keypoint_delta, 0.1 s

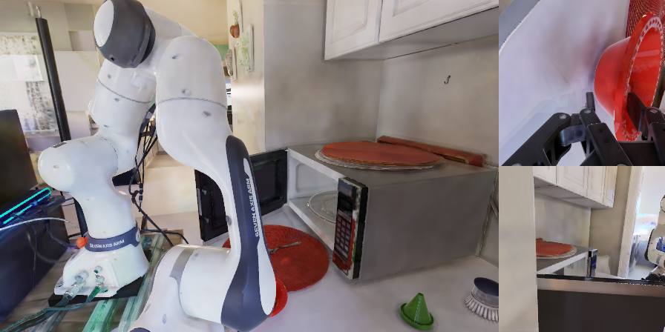R -5 492 453, 36 59 73, 26 -81 53, 37. Camera 526, -1 27 96, 100 2 0

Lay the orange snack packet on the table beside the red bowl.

R481466464500499502498507498
